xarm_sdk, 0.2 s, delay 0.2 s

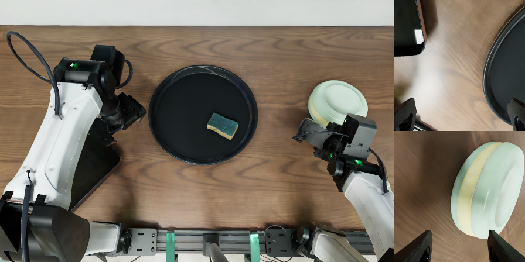R 300 -346 87, 60 -28 -75, 68 -32 66, 45. L 281 225 178, -2 -1 -100, 71 -70 -1, 76. Camera 64 36 787, 33 1 -94, 1 -100 0
right.set_servo_cartesian([299.8, -346.1, 87.3, 138.8, -0.2, 64.6])
right.set_gripper_position(398)
left.set_servo_cartesian([281.0, 225.4, 177.6, -179.5, 1.2, 45.3])
left.set_gripper_position(672)

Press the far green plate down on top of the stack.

right.set_servo_cartesian([310.0, -342.1, 111.8, 137.1, -0.1, 64.7])
right.set_gripper_position(405)
left.set_servo_cartesian([281.0, 225.5, 177.6, -179.5, 1.1, 45.3])
left.set_gripper_position(677)
